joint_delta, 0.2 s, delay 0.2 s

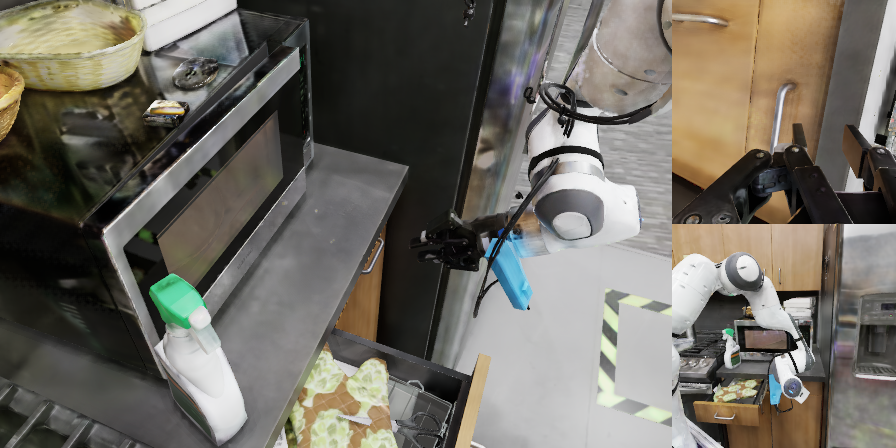R joints -8 40 -13 -128 122 121 -76, 577 -73 -8, 72 47 -51, 39 32 86, 34. Camera 187 468 694, 54 -47 -70, -66 -75 0

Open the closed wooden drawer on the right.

R478665548657623469494499
